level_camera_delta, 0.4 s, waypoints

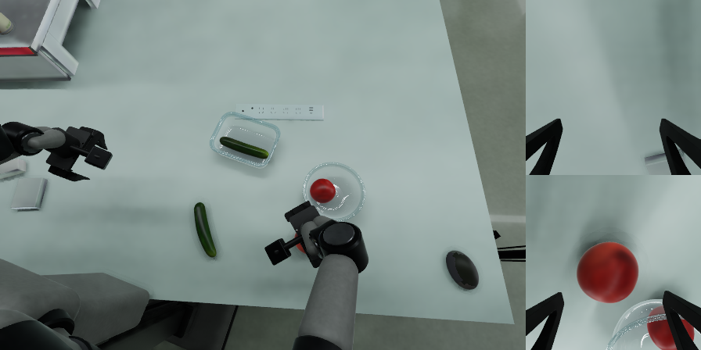R 74 663 66, -1 100 0, -47 0 88, 89. L -491 618 261, 0 100 -1, -34 -1 -94, 89. Base. Camera 758, -6 94 33, 100 6 0

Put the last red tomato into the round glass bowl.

R503545496500499501501 L500500500 B500500500
